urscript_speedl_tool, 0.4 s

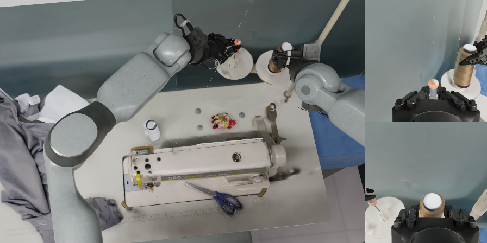R 305 1020 574, -3 72 69, 100 -1 5, 49. L 171 1018 597, 71 55 44, 52 0 -85, 17. Camera 1316, 0 95 32, 100 0 0

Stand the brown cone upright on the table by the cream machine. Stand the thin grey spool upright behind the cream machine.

speedl(in_tool([0.035, 0.000, -0.034, 0.00, 0.01, 0.00]), a=5) # right
rq_move(239) # right
speedl(in_tool([0.078, -0.003, -0.048, 0.01, 0.01, 0.00]), a=5) # left
rq_move(255) # left
